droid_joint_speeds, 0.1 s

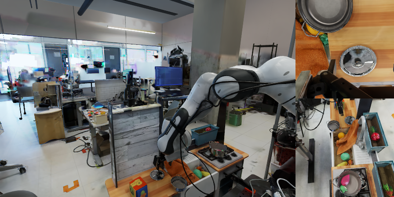R joints 17 52 -6 -102 11 164 4, 656 110 265, 15 1 -99, 2 100 1, 89. Camera 8 585 886, 85 -47 -22, -49 -87 0

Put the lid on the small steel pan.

[-0.01, -0.01, 0.01, -0.02, 0.01, 0.01, -0.01, 0.00]
